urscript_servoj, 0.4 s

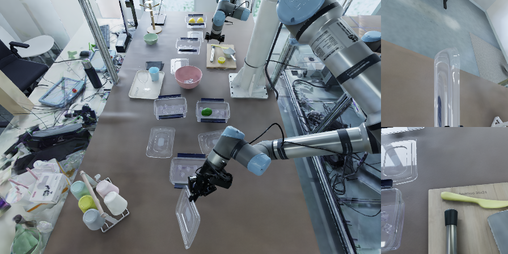R joints 16 -75 130 -132 92 172, 247 -353 140, 2 -51 -86, -99 10 -8, 88. L joints -55 -53 -109 -133 -76 -144, 370 895 213, 47 60 -65, 83 -4 56, 12. Camera 368 1123 1015, 3 -59 -81, -100 -4 0
servoj([0.2771, -1.3026, 2.2705, -2.3027, 1.6108, 3.0053]) # right
rq_move(0) # right
servoj([-0.9558, -0.9177, -1.9082, -2.3204, -1.3263, -2.5170]) # left
rq_move(220) # left

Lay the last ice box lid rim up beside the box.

servoj([-0.9499, -0.9178, -1.7544, -2.5701, -1.3135, -2.8649]) # left
rq_move(255) # left
